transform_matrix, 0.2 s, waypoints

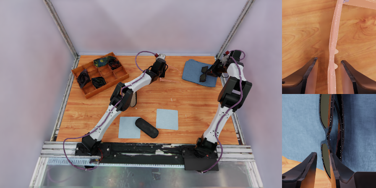R 519 -430 80, 61 26 -75, -29 -80 -52, 17. L 556 -112 32, 77 -32 -55, -28 -95 17, 29. Camera -166 12 957, 50 2 -87, 2 -100 -1
right matrix: 0.736 -0.290 0.612 0.519 -0.534 -0.804 0.261 -0.430 0.416 -0.519 -0.747 0.080; gripper: 0.017
left matrix: 0.573 -0.280 0.770 0.556 -0.026 -0.946 -0.324 -0.112 0.819 0.165 -0.550 0.032; gripper: 0.029

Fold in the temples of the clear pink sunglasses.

right matrix: 0.718 -0.220 0.660 0.523 -0.519 -0.801 0.297 -0.423 0.464 -0.556 -0.689 0.121
left matrix: 0.562 -0.280 0.778 0.558 -0.020 -0.945 -0.326 -0.112 0.827 0.168 -0.537 0.041; gripper: 0.028
